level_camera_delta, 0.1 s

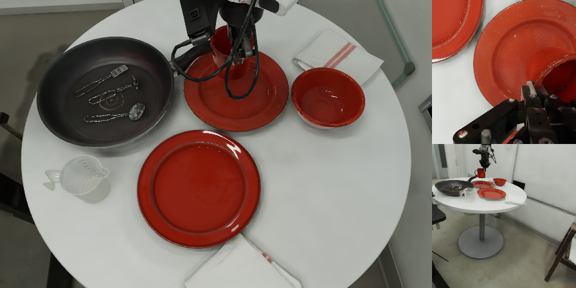R 44 474 434, 0 100 4, -21 -4 98, 5. Camera 640, 0 89 45, 100 -1 0

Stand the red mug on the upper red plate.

R509521497501510501495
